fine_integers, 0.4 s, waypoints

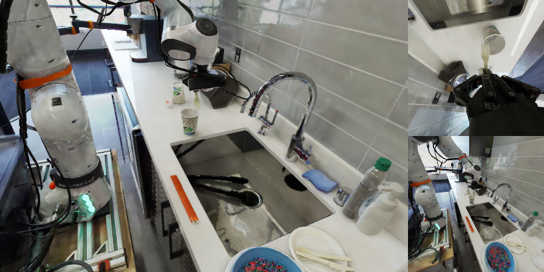R 465 284 396, 13 55 -82, -99 14 -7, 10. Camera 125 -607 806, 33 75 -57, 93 -37 5
46525,28420,39625,-17322,19528,4628,975

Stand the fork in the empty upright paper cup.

43889,27747,41825,-16147,18560,6717,28
